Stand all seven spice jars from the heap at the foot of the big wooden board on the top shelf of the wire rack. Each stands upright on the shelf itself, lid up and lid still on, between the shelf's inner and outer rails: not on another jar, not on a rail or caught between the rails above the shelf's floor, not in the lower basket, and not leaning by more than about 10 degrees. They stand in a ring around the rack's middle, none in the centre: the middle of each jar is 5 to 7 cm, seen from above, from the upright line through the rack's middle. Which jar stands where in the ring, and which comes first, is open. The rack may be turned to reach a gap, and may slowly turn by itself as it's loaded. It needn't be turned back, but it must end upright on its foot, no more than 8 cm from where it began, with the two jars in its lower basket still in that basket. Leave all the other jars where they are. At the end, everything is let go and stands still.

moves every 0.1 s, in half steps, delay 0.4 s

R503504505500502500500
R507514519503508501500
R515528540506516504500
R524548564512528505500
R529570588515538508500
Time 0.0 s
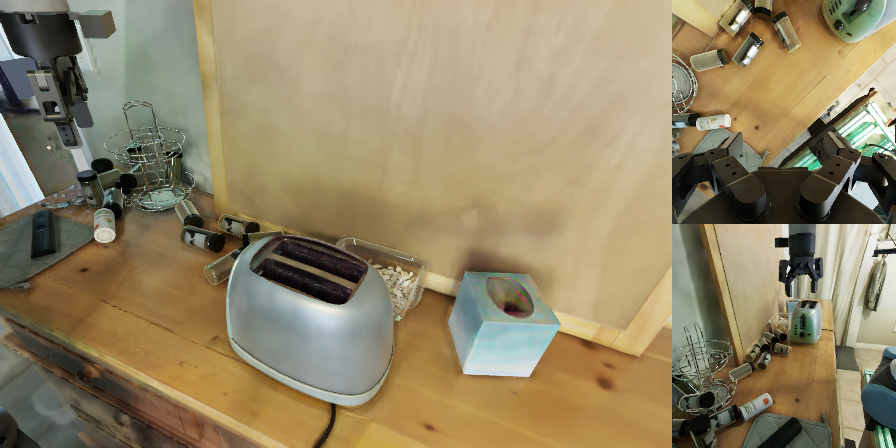C535 R409556376500600498536498407085

R534590610519550511500
R535610627520558515500
R533626640522566518500
R527638647524570522500
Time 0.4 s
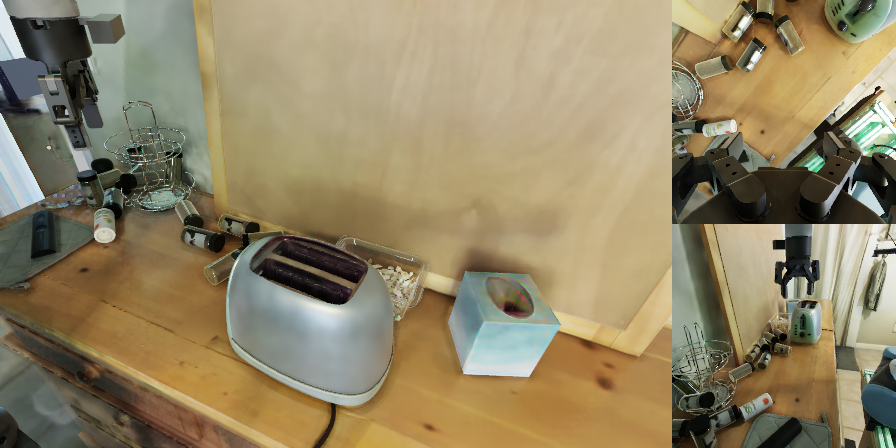C535 R411560381499600502529502404085

R517646650524574526500
R507652648523576529500
R495652640521576534500
R485650630519572535500
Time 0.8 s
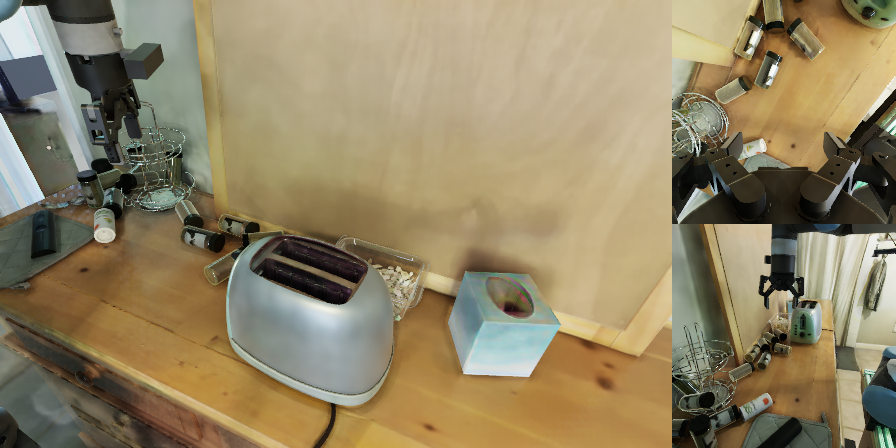C535 R416572397495599512504512401085

R476644616518568538500
R469632602516562537500
R466620586513556536500
R464602568509548533500
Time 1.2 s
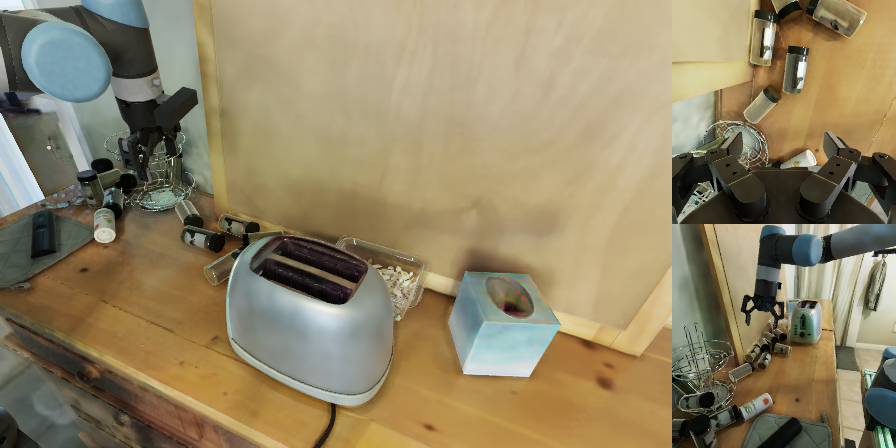C535 R417589414489596524471520406085

R465584552507538528500
R473562535503528521500
R479542521503518514500
R486528511500510509500
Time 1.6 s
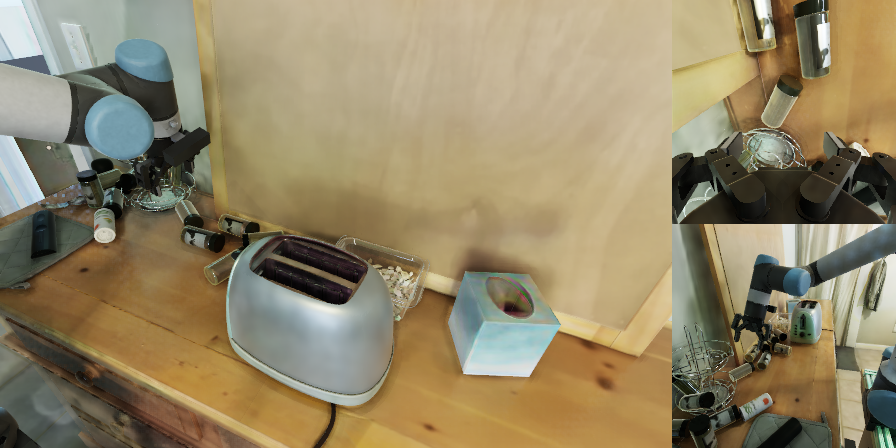C535 R414604427483592535446521419085

R490518503500506504500
R493512499
R495510498
R495508498
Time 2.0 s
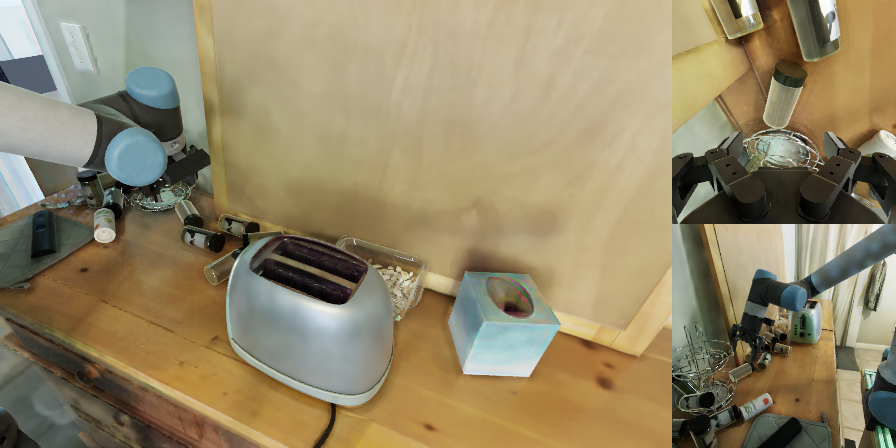C535 R412610431480590539435518426085

R495508498
R495506498
R497502499
hold
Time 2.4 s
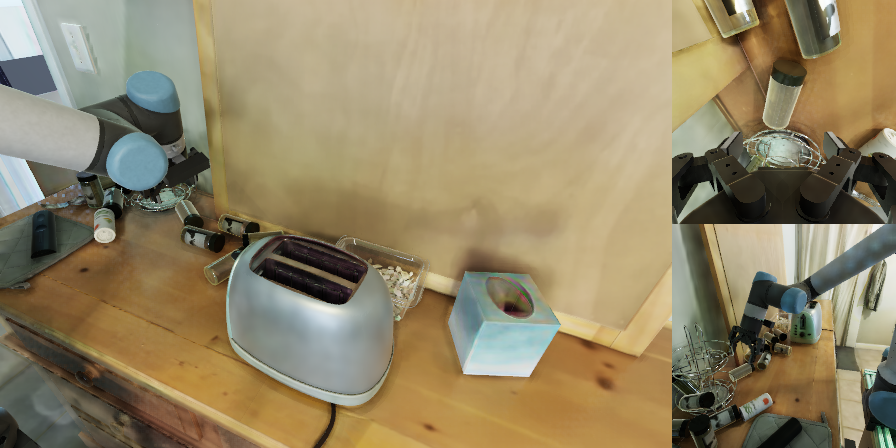C535 R411611431480590539434517427085

hold
hold
R508506498502508504470
R513514496504516507470
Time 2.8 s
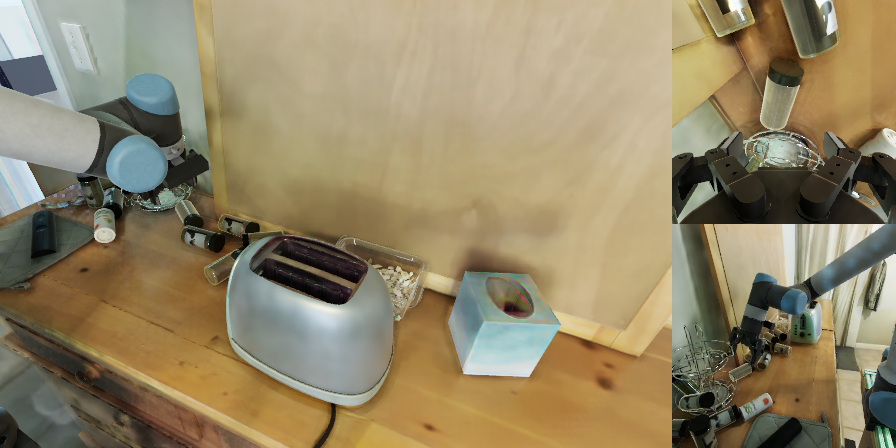C535 R411612431480590539434517427085

R520520495507522510470
R525526492508528512490
R526530494508532512483
R528532493508534512500
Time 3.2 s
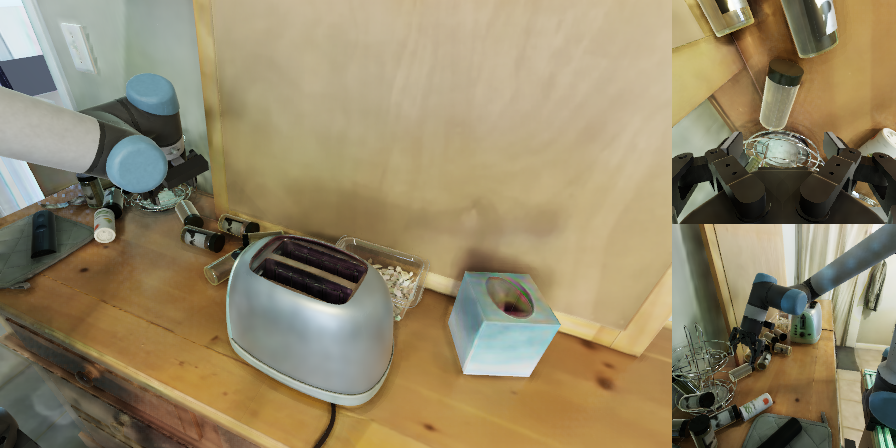C535 R411612431479590539433516427085

R524536495507528510500
R522536496505520506500
R519538498504512505500
R515540499501506502500
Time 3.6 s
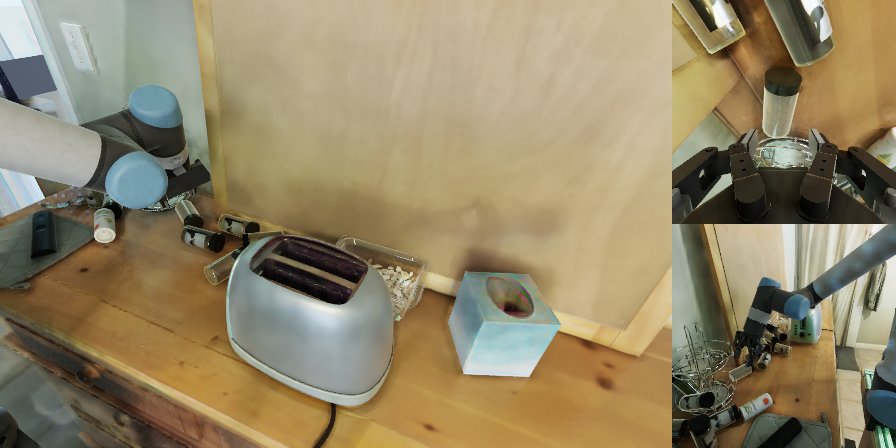C535 R413616430480587544425515436055

R512540501
R510542502
R510542502
R510542502
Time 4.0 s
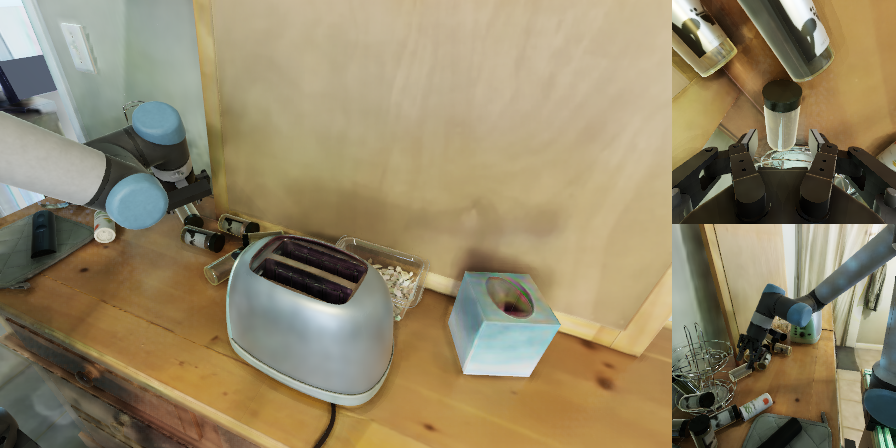C535 R415620430481586547420514442055

R507536501
R507530501
R506520499
R506514499
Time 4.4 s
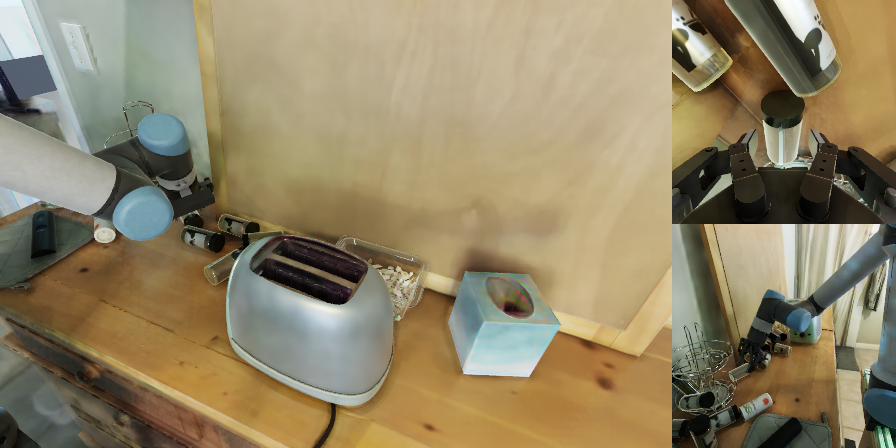C535 R416624430481586547419514443055

R504508500500502500460
R504504498500502500460
R504502498500502500460
R504502498
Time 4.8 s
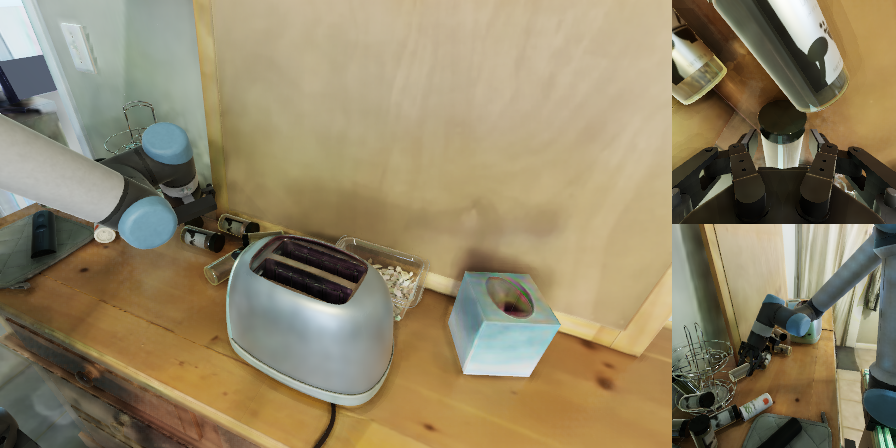C535 R416628431481586547419514443055

R504500498502500499460
R504500498500500500460
R502500499500500500460
R502500499500500500460
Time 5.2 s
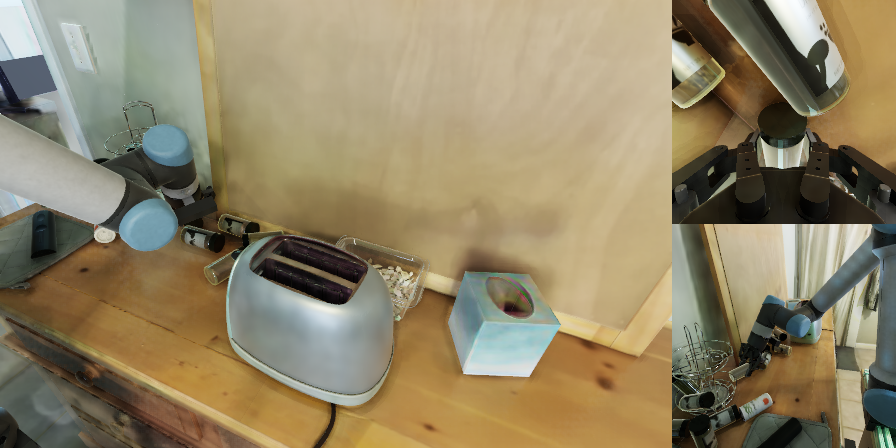C535 R416629431481586547419514443041

hold
hold
hold
hold
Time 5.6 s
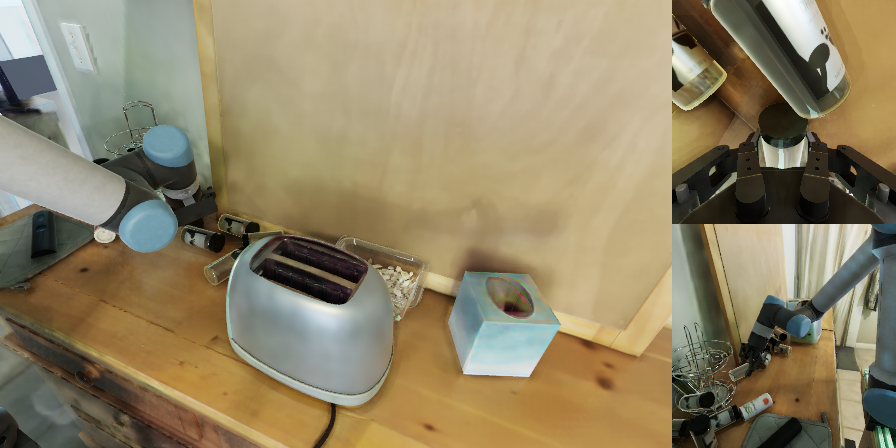C535 R417629430481586548419514443040

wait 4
R497488499
R497478499
R495466498
R495456498
R495450498
R495446498
R496446495
R495444494
R493446490499490485490
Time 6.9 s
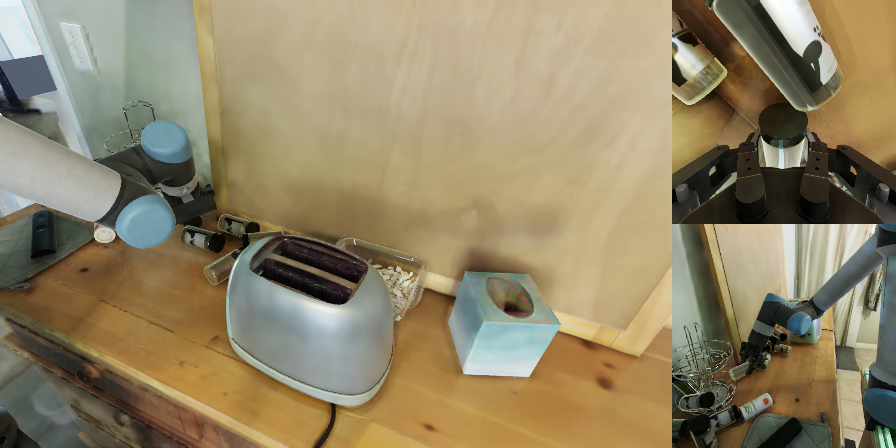C535 R416626430481586547419513443040

R493448486497480470490
R493452481495470458490
R491454478493464450490
R490456474494460447490
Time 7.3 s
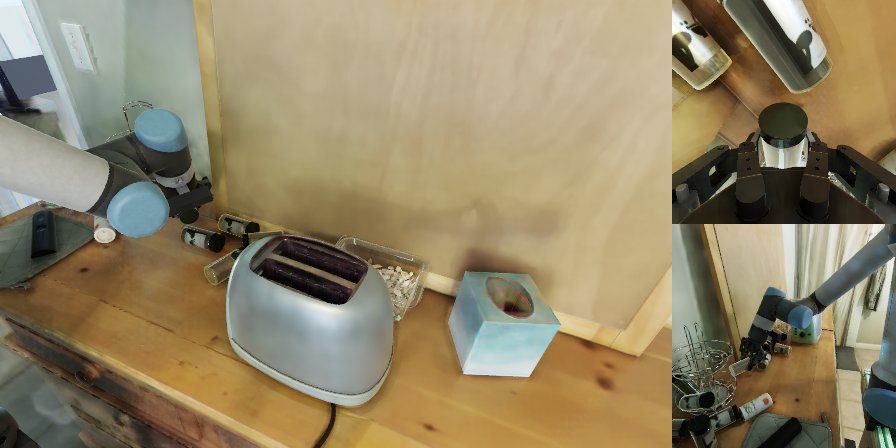C535 R415621429481586547419513443040

R487458473493460445490
R486460471493460445490
R486460471493460444490
R485460469493460444490
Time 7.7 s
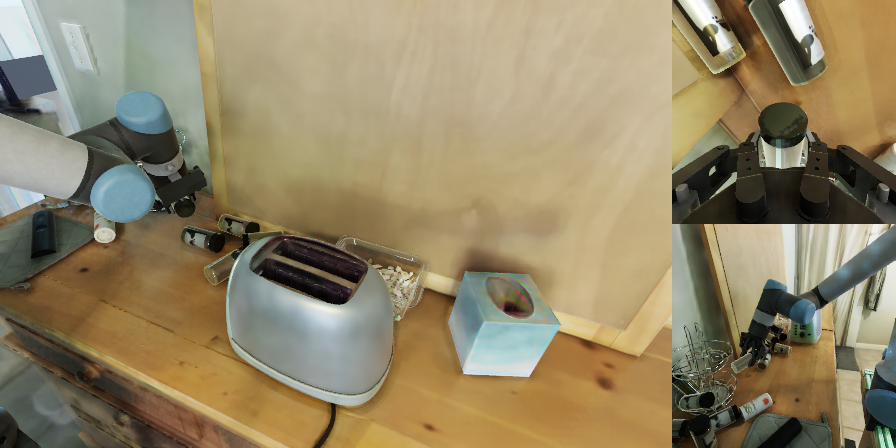C535 R415616426489589543428523435040

R485460469493458444490
R485460469493458444490
R485460469493458444490
R485460469493460444490
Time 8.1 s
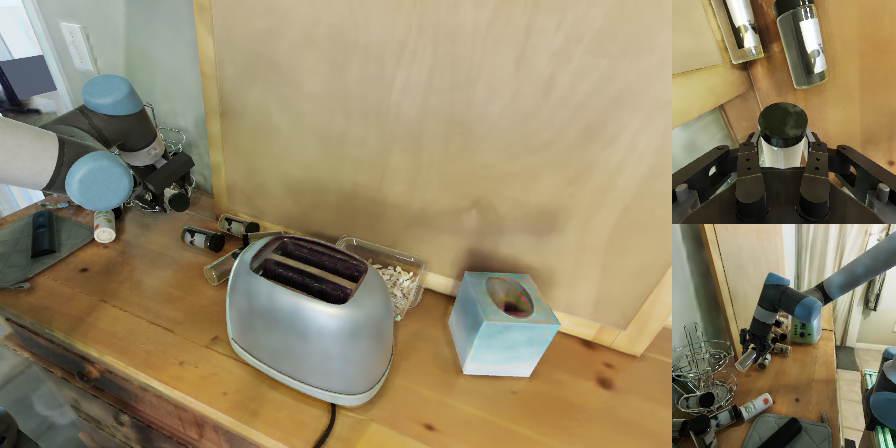C535 R413611422504592539449535422040

R485460469493460444490
R485460469493460444490
R485460469493460444490
R489468478495468458490
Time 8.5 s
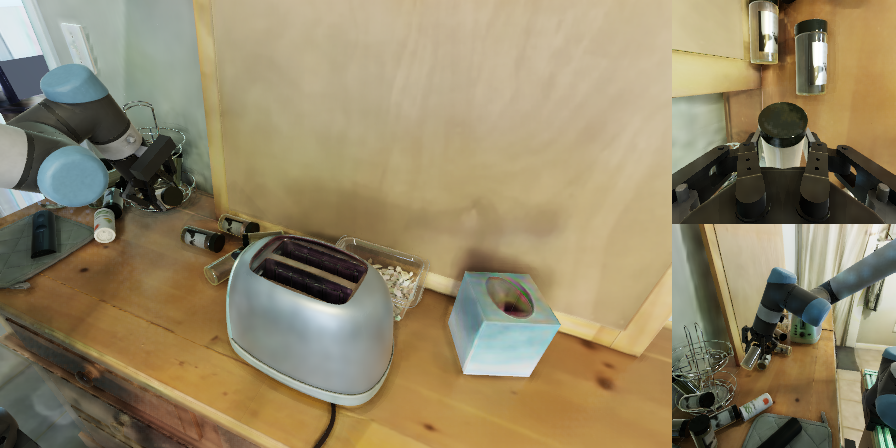C535 R412607418518591538472542413040

R491476486497478470490
R494484492498488483490
R496488497500494491490
R497492499
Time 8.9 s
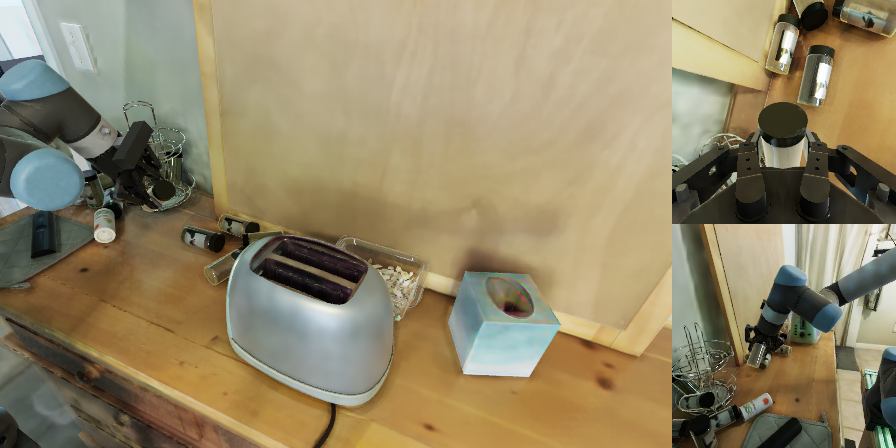C535 R410604415531587538493542410040

R498494501
R498494501
R498496501
hold
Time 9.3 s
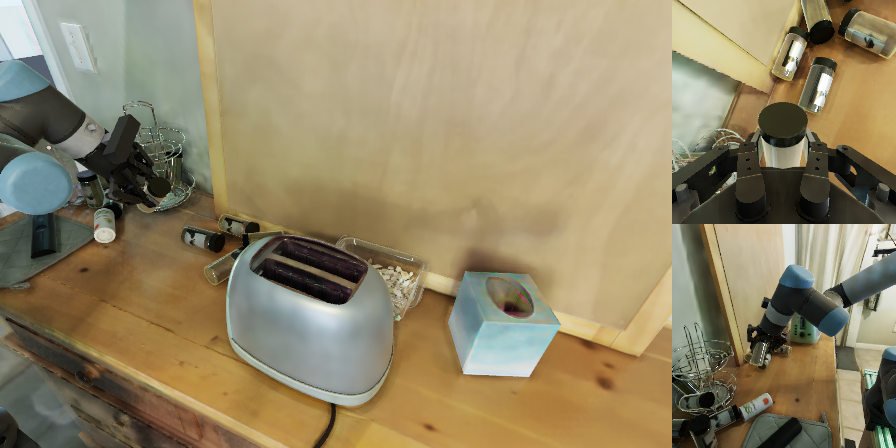C535 R410602414536585539504541409040

hold
hold
hold
hold
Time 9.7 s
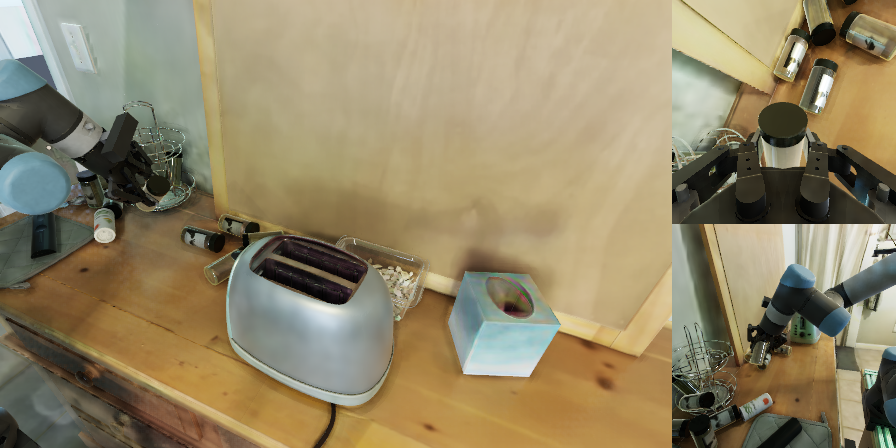C535 R409601414537584540504541409040

R493496504498496496490
R474478515494484483490
R445450529489468463490
R412414543485450441490
R375378554482436422490
R344346554482428409490
R322328546485428405490
R357360532490444425490
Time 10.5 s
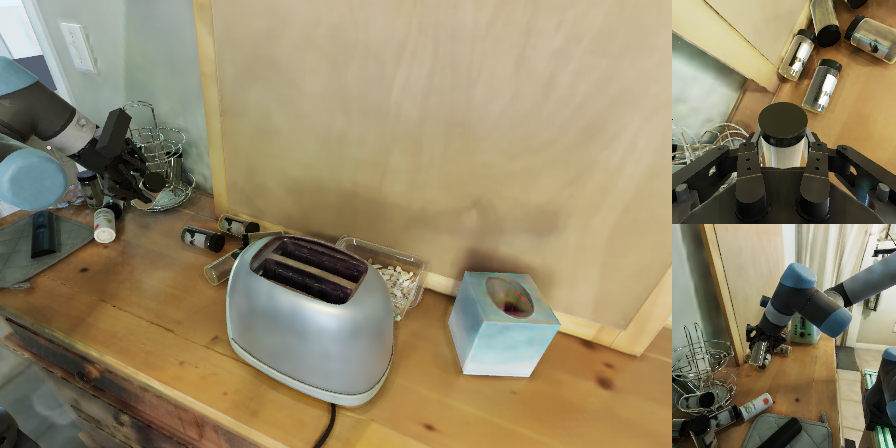C535 R405598415541582541515538409040

R358362518495450431490
R370376508498460441490
R392398502499468452490
R422426500499478467490
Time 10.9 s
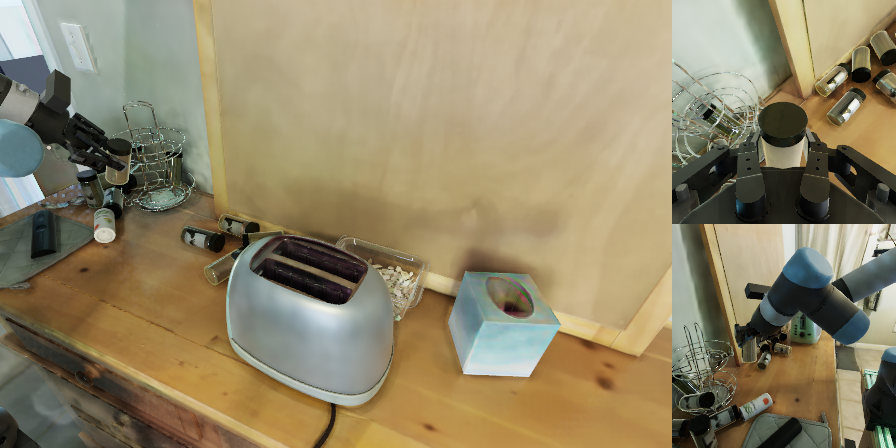C535 R387581422555567549552518417040

R453452499501486479490
R476474501501494488490
R487486502500496496490
R495492503
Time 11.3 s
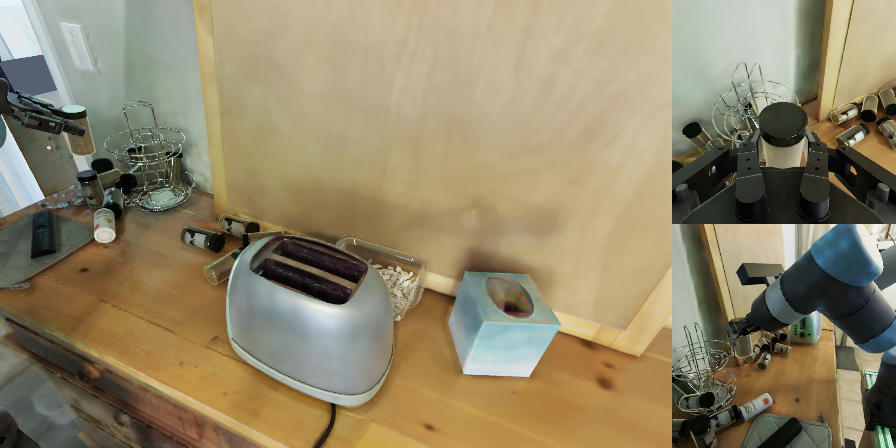C535 R373567422561554558567504426040

R497494504
R499496503
hold
hold
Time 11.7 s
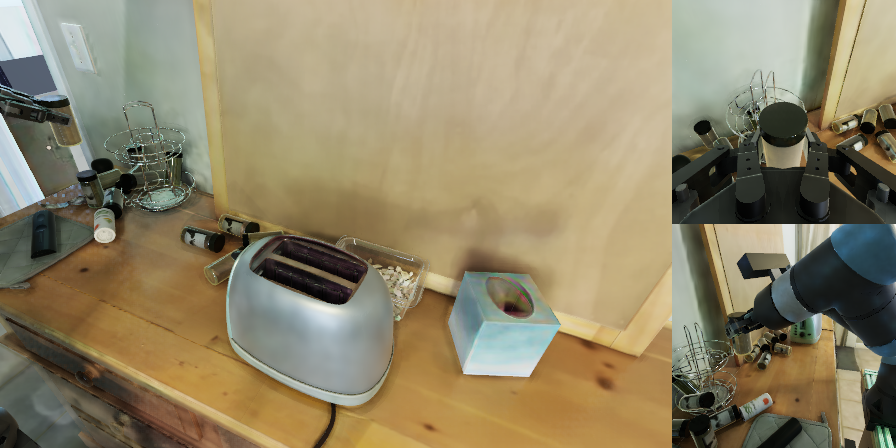C535 R370564422561552560570501428040

hold
hold
hold
R503502510
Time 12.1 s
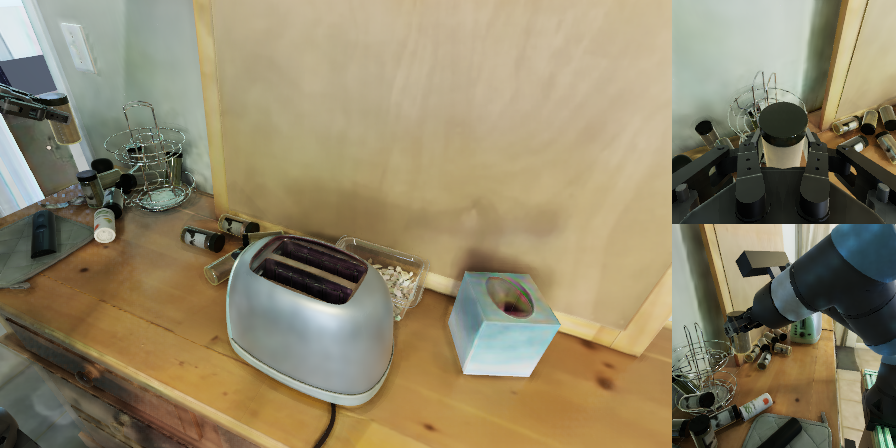C535 R370564422561552560570501429040

R506504522
R507506532
R509506540
R510506544
R509506547
R510508548
R510508548
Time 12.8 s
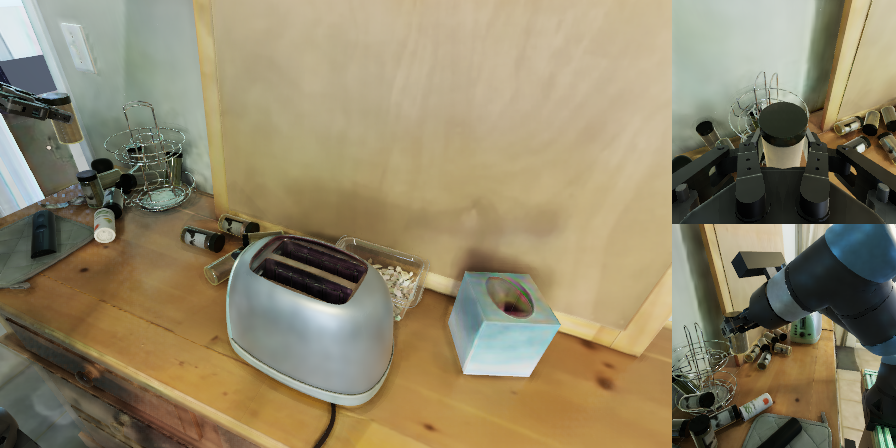C535 R370564424561552560570501429040

R511508550
R510508548
R510506548
R510506548
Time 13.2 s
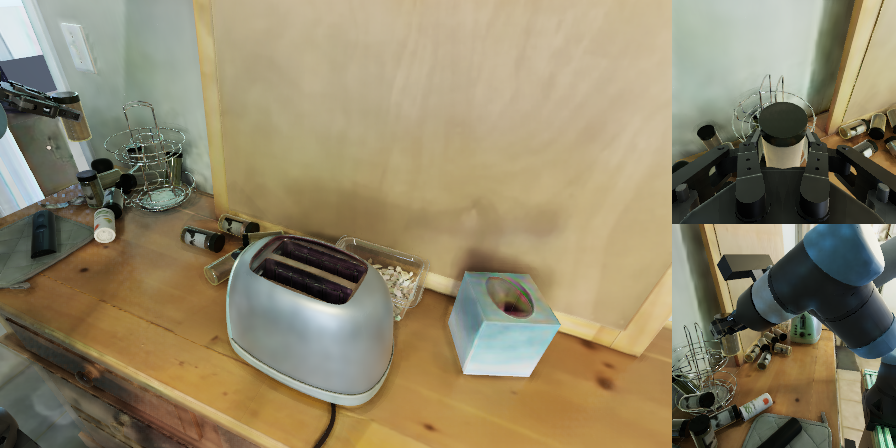C535 R371565430561552560570501429040

R510506548
R512508548
R512508548
R512508548
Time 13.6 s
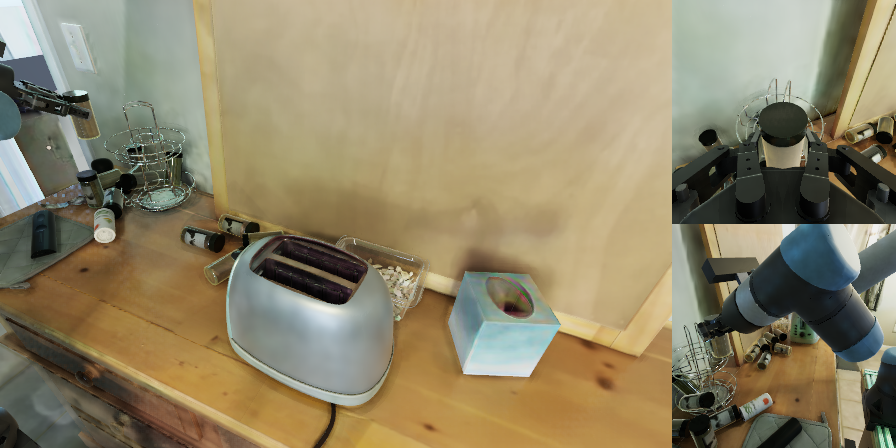C535 R372566436561552560570501429040

R510508548
R510508548
R510508548
R510506548
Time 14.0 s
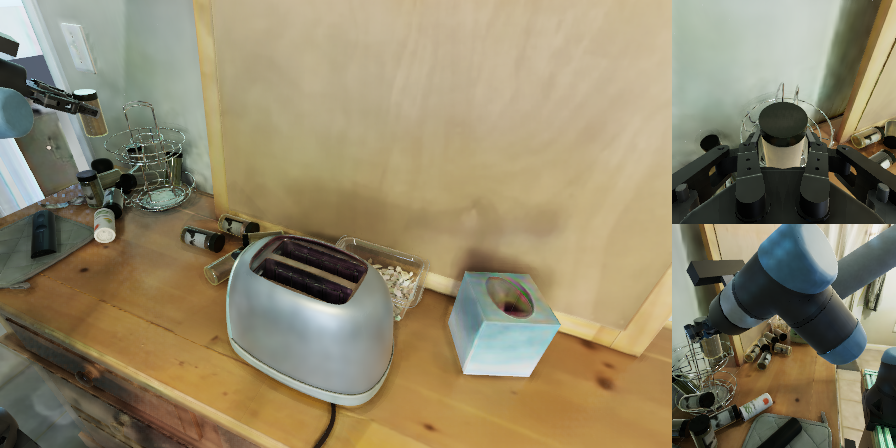C535 R373567442561552560570501429040

R510508548
R512510548
R509518542
R509526536
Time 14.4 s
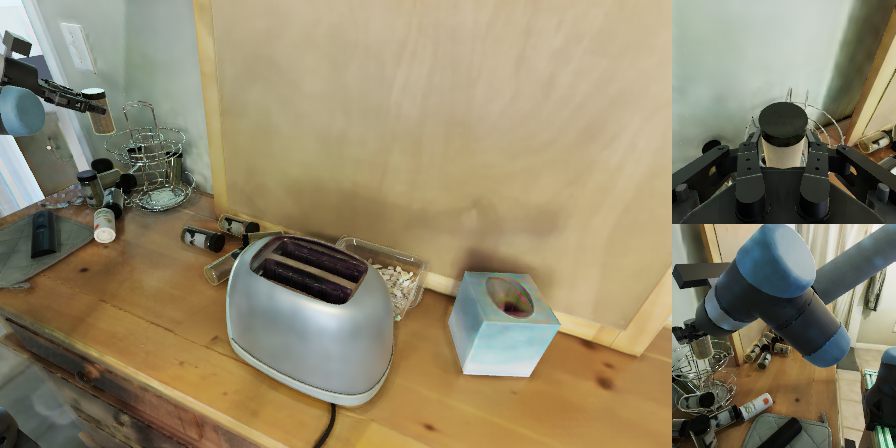C535 R374567447561552560570501429040

R506534526
R504540518
R503544510
R503548505
